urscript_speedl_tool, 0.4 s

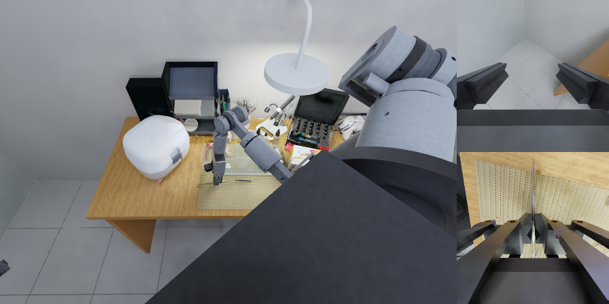R -57 831 490, -10 99 0, -16 -1 99, 4. L -777 790 126, -47 68 56, 75 -2 66, 74. Base. Head -40 52. Camera 873, 0 79 62, 100 0 0

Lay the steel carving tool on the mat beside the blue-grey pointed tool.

speedl(in_tool([-0.229, -0.116, -0.022, -0.02, 0.00, 0.24]), a=5) # right
rq_move(255) # right
speedl(in_tool([0.000, 0.000, 0.000, 0.00, 0.00, 0.00]), a=5) # left
rq_move(0) # left
set_base([0.000, 0.000, 0.000])
set_head([0.00, 0.00])
